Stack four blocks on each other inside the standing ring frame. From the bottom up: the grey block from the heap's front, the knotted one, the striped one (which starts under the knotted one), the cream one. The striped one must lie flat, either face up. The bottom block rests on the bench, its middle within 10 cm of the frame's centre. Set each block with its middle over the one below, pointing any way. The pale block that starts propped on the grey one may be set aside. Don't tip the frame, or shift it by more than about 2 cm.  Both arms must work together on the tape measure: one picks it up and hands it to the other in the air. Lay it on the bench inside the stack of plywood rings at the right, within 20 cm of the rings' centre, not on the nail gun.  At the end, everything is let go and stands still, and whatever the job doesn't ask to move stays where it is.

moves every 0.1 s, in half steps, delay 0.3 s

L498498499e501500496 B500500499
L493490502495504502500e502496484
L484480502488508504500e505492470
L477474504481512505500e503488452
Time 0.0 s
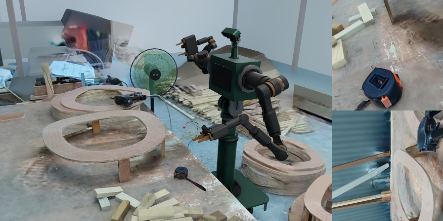C520 R523600842411526462524597509072e574630927 L539677604411529466476533591072e661708633 E500541

L471466508474516507500e506482438
L467466513468520505500e505474425
L465462519464524505500e503466413
L463462524461528507500e504456405
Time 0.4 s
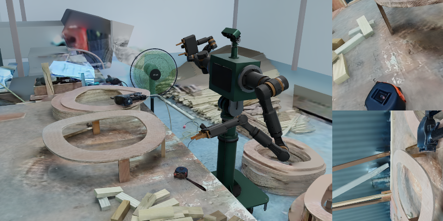C520 R523600842411526462524597509072e574630927 L536673606408523469481542589072e662706627 E500541

L463464531457532507500e503444396
L466468534453534506500e501432391
L469476537449536504500e497418390
L474484539447538503500e495404389
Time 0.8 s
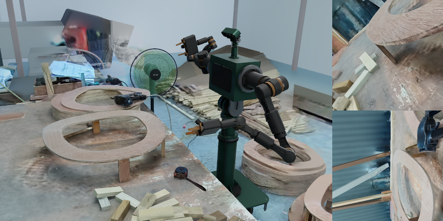C520 R523600842411526462524597509072e574630927 L529666610403513480492562578072e663700612 E500541

L483494539446540501500e494390393
L492504533445542498500e492376398
L501514524444544496500e490364408
L512524513443544491500e488352418
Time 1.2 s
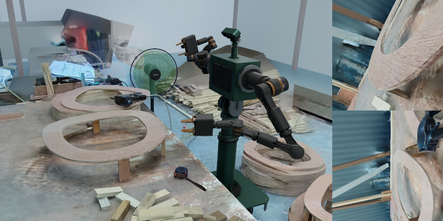C520 R523600842411526462524597509072e574630927 L522662619400506505507586551072e662684589 E500541

L522528500445544487500e487342433
L530528484446542486500e486334447
L539526466444540483500e486330465
L549522450448538478500e486322482
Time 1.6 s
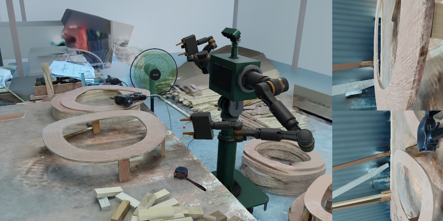C520 R523600842411526462524597509072e574630927 L523667626409519536521598501072e660652568 E500541

L558512437450536474500e485322499
L563500425451532473500e485326516
L564482415453528471500e487332534
L570470413456526470500e488340549
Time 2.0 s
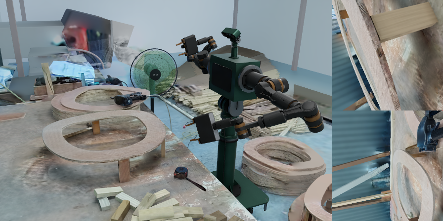C520 R523600842411526462524597509072e574630927 L533673618427548549527586456072e657617562 E500541

L572454412458522469500e489350562
L573438415463516469500e492360572
L572426423465512469500e491372580
L571418433468510473500e492386587
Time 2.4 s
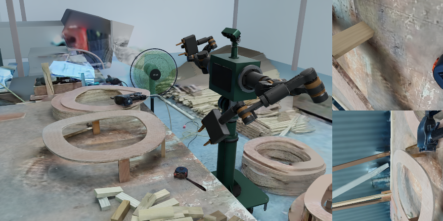C520 R523600842411526462524597509072e574630927 L549671601453578541531559425072e654584569 E500541

L566412444471506474500e492400589
L560408454473502475500e492414589
L554410465477502476500e491428584
L550416476480500480500e492440578
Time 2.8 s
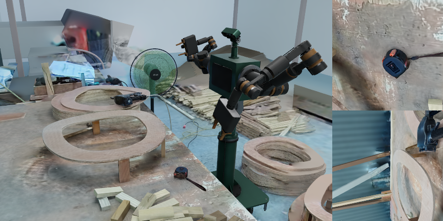C520 R523600842411526462524597509072e574630927 L565656585475594523532531410072e652559585 E500541

L542424486483498483500e494450573
L535432492486498486500e495460562
L527446497489498489500e496470550
L516460502492500493500e498480538
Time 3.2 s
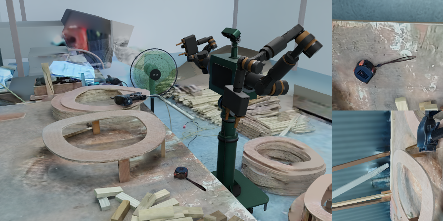C520 R523600842411526462524597509072e574630928 L577639577493599508535510407072e650544601 E500541

L507476503e500488523
L500490504e500494511
L498496506
L497496507
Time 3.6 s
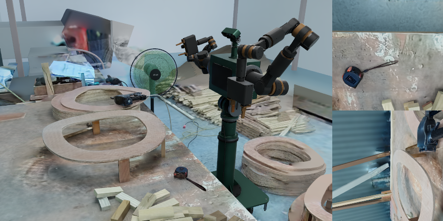C520 R523600842411526462524597509072e574630928 L583630576501600501536501407072e649539610 E500541

L497496507
L498496506
L498498506
L499498504
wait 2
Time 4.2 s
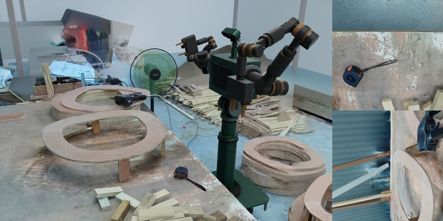C520 R523600842411526462524597509072e574630927 L583629576501600500535500406072e649538611 E500541

B505499501
B510498502
B515498503
B518497503
B519497503
B519497503
B520496504
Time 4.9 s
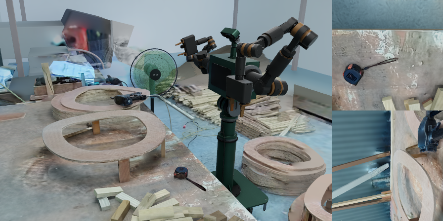C520 R522600842411526462524597509072e573630927 L581628575500600500536500407072e648538611 E500541

B520496504
B520496504
B520496504
B519497504
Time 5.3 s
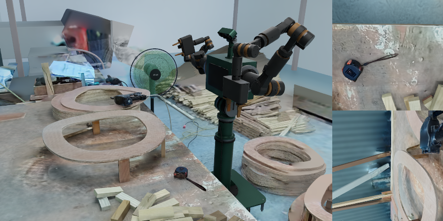C520 R516600840411526462524597509072e566630925 L577628574500600500536500407072e643538609 E500541

B519497503
B519497503
B519496504
B520496504
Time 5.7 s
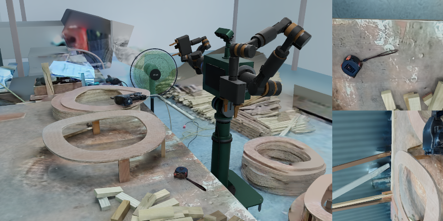C520 R510600838412526461524597509072e560630924 L573628572500600500537500407072e639538609 E500541

B520496504
B520496504
B520496504
B520496504
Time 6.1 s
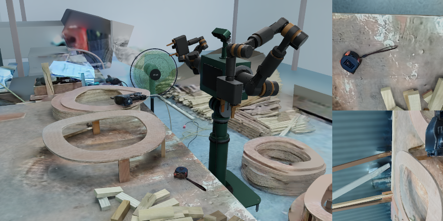C520 R505600836412526460524597509072e554630922 L570628571500600500538500407072e635538608 E500541

B519496504
B519497503
B519497503
B519497504
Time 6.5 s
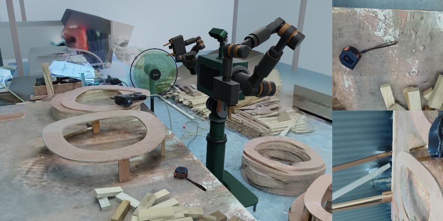C520 R499600834412526460524597509072e547630921 L566628570500600500538500408072e631538607 E500541

B520496504
B520496504
B520496504
B520496504
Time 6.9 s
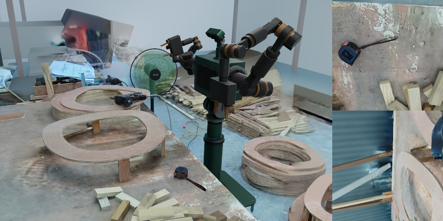C520 R494600833413526459524597510072e542630920 L563628568500600500539500408072e628538606 E500541

B519496504
B519496504
B519497503
B519497504
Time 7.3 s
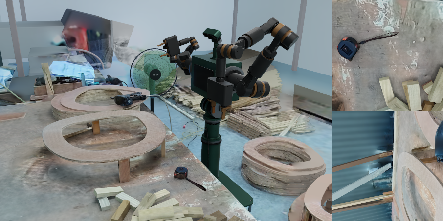C520 R489600831413526458524597510072e535630918 L559628567500600500540500408072e624538605 E500541

B520497504
B520496504
B520496504
B519496504
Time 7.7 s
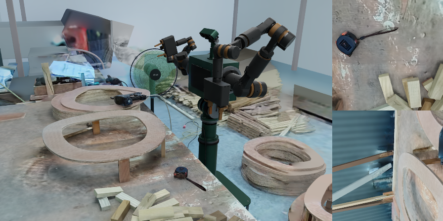C520 R483600829413526458524597510072e529630916 L556628565500600500540500408072e620538604 E500541

B519496503
B519496503
B519496504
B520497504
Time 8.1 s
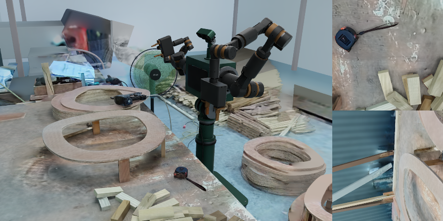C520 R478600826413526457524597510072e523630914 L552628564500600500541500409072e616538603 E500541

B520497504
B520497504
B520496504
B519496504
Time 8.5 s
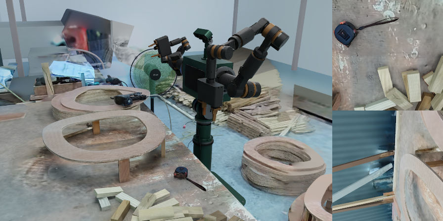C520 R472600825414526456524597510072e517630913 L548628562500600500542500409072e612538602 E500541

B519496504
B519496503
B519496504
B520496504
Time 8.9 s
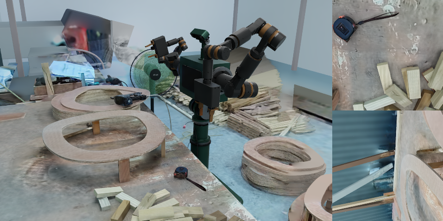C520 R467600822414526456524597510072e511630911 L545628561500600500542500409072e608538601 E500541

B520496504
B520497504
B519497504
B519497504
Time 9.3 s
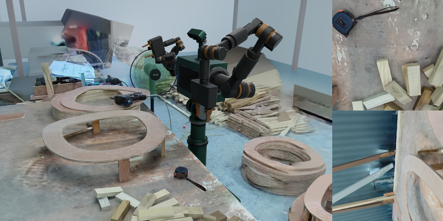C520 R461600820414526455524597511072e505630909 L541628559500600500543500410072e605538599 E500541

B519496503
B519496503
B519496504
B520496504
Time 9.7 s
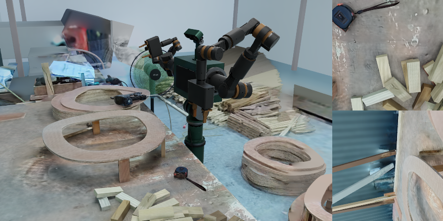C520 R456600818415526454524597511072e498630907 L538628557500600500544500410072e601538598 E500541

B520496504
B520496504
B520496504
B519497504
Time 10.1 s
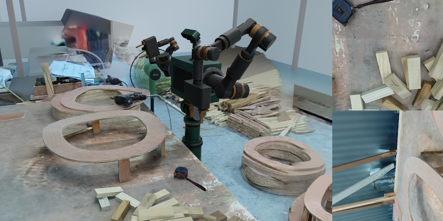C520 R450600815415526454523597511072e492630905 L534628556500600500544500410072e597538597 E500541

B519497504
B519497504
B514497502
B510498501
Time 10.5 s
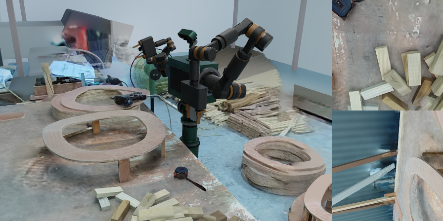C520 R445600813415526453523597511072e486630903 L531628554500600500545500411072e593538596 E500541

B505498501
hold
hold
hold
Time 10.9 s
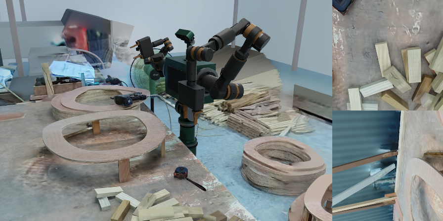C520 R440600811416526453523597511072e481630901 L527628553500600500545500411072e590538595 E500541

E650520
E650520
E607508
E538500
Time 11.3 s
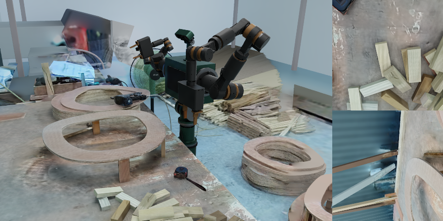C520 R440600811416526453523597511072e481630901 L527628552500600500545500411072e589538595 E500541

hold
hold
hold
L495506492e497504492
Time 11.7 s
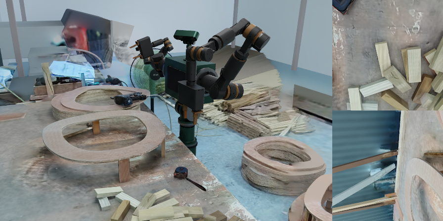C520 R440600811416526453523597511072e481630901 L527628552500600500545500411072e589538594 E530545

L485522467503508505500e493516467
L478546436507516510500e488536434
L475572409508520512500e485558407
L479598390509522513500e484578391
L493624378507522515500e487596387
